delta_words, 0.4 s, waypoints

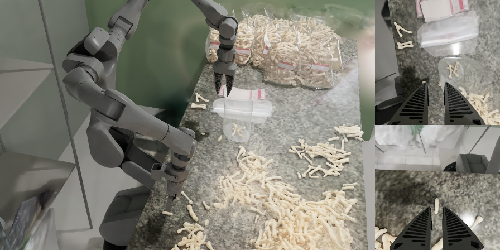R -73 1431 1241, -17 99 3, 20 0 98, 26. L 166 1253 1780, -2 100 0, 94 2 -34, 39. Camera 1481, 0 63 77, 100 0 0

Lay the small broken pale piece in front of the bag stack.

R tipaway 0 open 2 L left 17 up 19 away 3 tipaway 0 open 1
